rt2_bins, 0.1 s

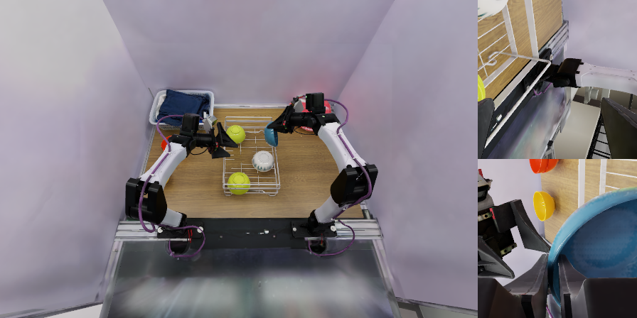R 381 -102 281, 40 79 -46, -3 -49 -87, 8. L 286 72 245, 19 -91 -38, -4 -39 92, 84. Camera -165 49 952, 49 -1 -87, -1 -100 1

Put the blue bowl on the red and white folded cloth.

0 133 122 123 113 129 126 255 126 127 126 140 128 124 3
